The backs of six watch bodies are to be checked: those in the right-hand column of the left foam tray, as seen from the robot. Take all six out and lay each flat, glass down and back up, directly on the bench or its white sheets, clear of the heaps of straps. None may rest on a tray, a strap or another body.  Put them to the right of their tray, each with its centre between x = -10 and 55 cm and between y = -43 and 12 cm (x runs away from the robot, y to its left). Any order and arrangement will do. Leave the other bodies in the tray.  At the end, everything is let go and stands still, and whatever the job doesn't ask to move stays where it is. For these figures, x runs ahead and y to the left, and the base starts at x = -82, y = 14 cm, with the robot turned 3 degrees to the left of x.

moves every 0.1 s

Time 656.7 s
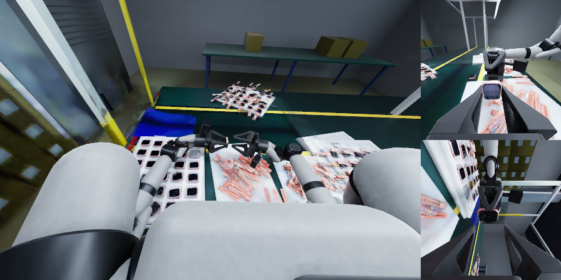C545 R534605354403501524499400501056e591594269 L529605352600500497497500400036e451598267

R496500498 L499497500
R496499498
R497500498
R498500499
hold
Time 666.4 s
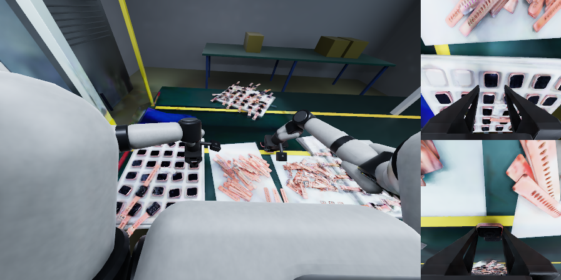C545 R591638370500598521400499503043e606560287 L492623338501600498508498400049e431547290

R500505500 L499505504
R500505500 L499506504
R500505500 L500506502
R500504500 L500505502
R500504500 L499503502
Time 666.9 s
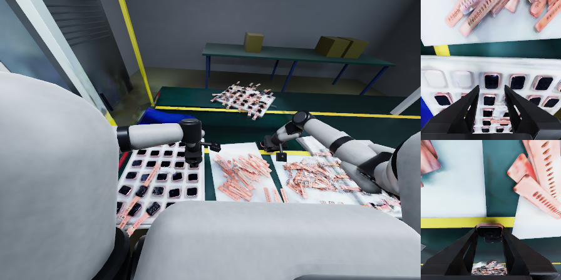C545 R591638370500598521400499503043e605560287 L492624338501600498508498400049e432547290

R500503500 L499503502
R500503500 L499503502
R500503499 L499503502
R500502499 L499503502
R500502500 L500502501
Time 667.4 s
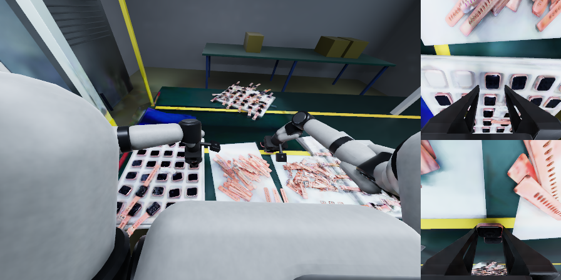C545 R591639370500598521400500503043e605560287 L492625339500600499508499400049e432548290

hold
hold
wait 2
R499502500 L499507500
R499504500 L498512500
R500504500500500500515 L499513499
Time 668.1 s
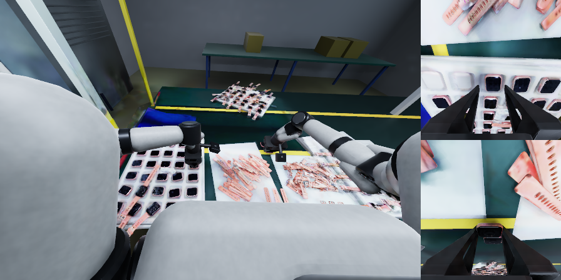C545 R591639370500598521400500503043e605560287 L491627339500600499508499400049e432549290

R500504499499500500515 L500511499501500500500
R501503499499500500512 L501508500
R500501500 L500507499
R501498500 L500505500499501500489
R501495500 L500503500500500500489
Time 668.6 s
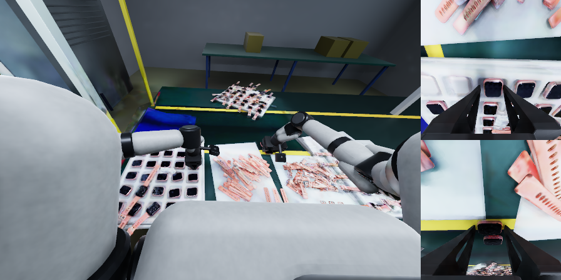C545 R591640370500598521400499503056e605561287 L491631339500600500507500400045e432551289

R500490499 L500502500500500500494
R500486499 L501502500
R502487501
R501487501501500501500 L500503500
R498486500501500504500 L499504500
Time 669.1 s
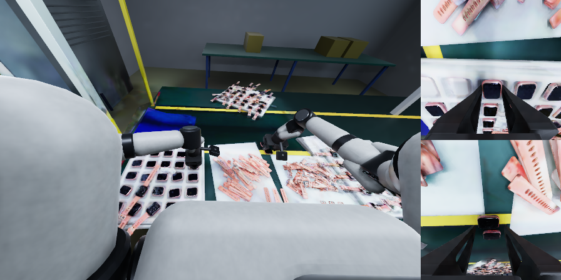C545 R590636369498598520400497503056e606559286 L491632339500600500507500400038e432552289

R497485498500500508500 L499504500
R496484498500500511500 L500503500
R493485498501500515500 L500503500500500500487
R492486498501500518500 L500503500500500500487
R491489495500500519500 L500503499499500500490
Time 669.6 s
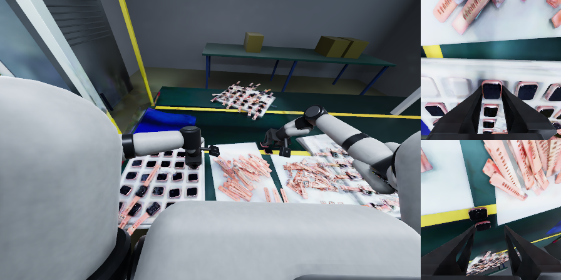C545 R586628369473594522404472503056e609557284 L491632339500600500507500400036e432552289

R492491494500500517500 L500502499499500500490
R494492494500500517500 L500497499499500500490
R494493494499500518500 L500492499
R493493494499500516500e502500498 L501488500500500497490
R491493494500500513500e503500497 L502485501501500494490
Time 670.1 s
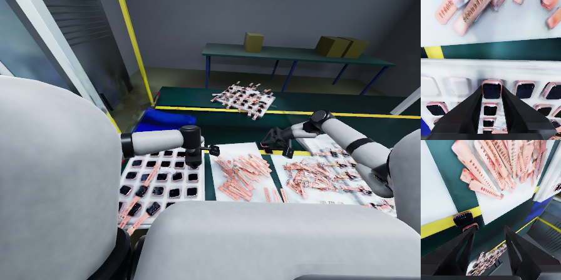C545 R581624366447582521416445502056e610559283 L492630339502600500507500400036e432551289

R489492495500500511500 L502485502501500493490
R491491497500501511500 L502490499499500491490
R489491496500501512500 L505491500499500489490
R488491495500500512500 L505490501500500488490
R491493496501500508500 L504493499500500491490
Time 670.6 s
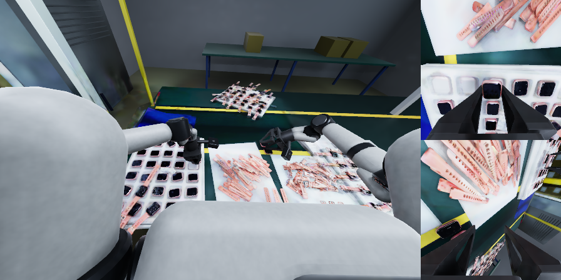C545 R576621364433571522427431503056e610560281 L495624340518598500506499400036e427551284

R490492497501500508500 L504494499500501492490
R489491497501500509500e500512494 L507492500500501491490
R488491496501500510500e499515494 L508490502501500490490
R486493494500499510500 L507492501500500490490
R483493493500499511500 L508493500500501490490
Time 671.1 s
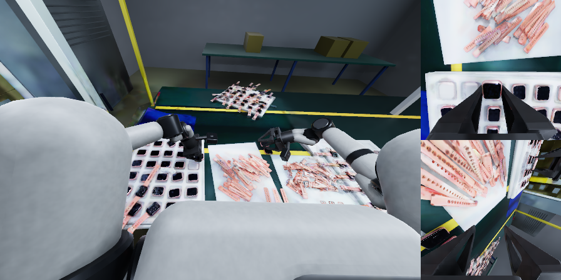C545 R570617362423560523439421503056e611565278 L498621341536593500505498400036e424553280

R484492494500499510500 L508493502500501491490e496498496
R485490495501500510500 L510492502500501490490e497498497
R486490496501500510500e496516494 L508491505501500490490
R492494497500500506500e495516496 L501495505501499495490
R491497496500499506500 L502498501499500495490
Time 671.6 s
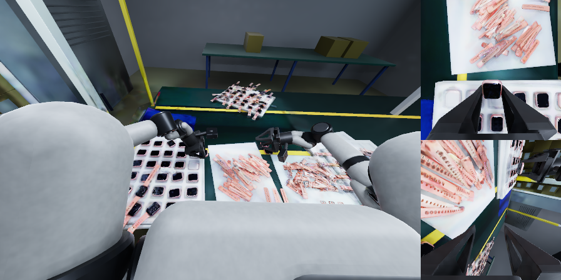C545 R565614361416548524451413503056e610570276 L503617343549587501503499400036e422554278

R485495495500499508500 L506496502499500492490
R484492495501499510500 L508495504500500491490
R485492495501500509500 L507495504500500491490
R489493497501500507500 L505497502500500494490
R490494497500500507500e492516496 L505496503500500494490
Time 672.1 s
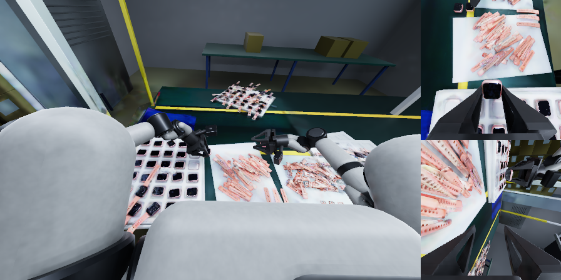C545 R559612358410537523462408502056e608574274 L507615344560580500502498400036e422556277

R489494497501500508500e490519496 L508494504500500492490
R483495493500499509500 L509494505500500490490
R482495493500499510500 L511495504500500490490
R489495496500499507500 L508497502500500493490
R488493497501499507500 L507496503500500493490
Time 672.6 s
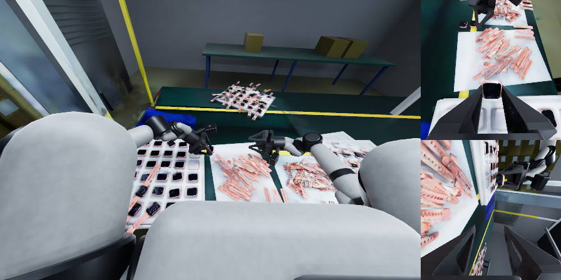C545 R554610357406526523474403502056e605580272 L511613345570571499502498400036e422560276

R487493496501500509500e487517496 L509493505501501491490
R484493495501500511500e484521494 L511494505500501490490
R484496494500499510500 L512494503500501490490
R484495495500499508500 L512494503500501489490
R485493495501499508500 L511494504500501489490
